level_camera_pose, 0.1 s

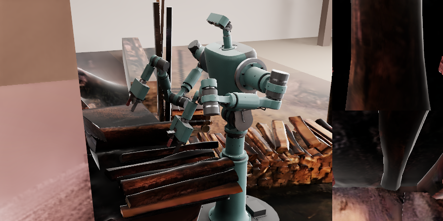R -191 682 1930, -46 87 -17, 34 0 -94, 86. L 27 792 1644, -40 91 -12, -30 -1 95, 86. Camera 823, 0 34 94, 100 0 0
R452670732454587483534500406086 L507698661460591488470499595086

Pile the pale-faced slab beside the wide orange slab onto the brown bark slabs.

R453670732454587483534500406086 L507701661460591489471499596080
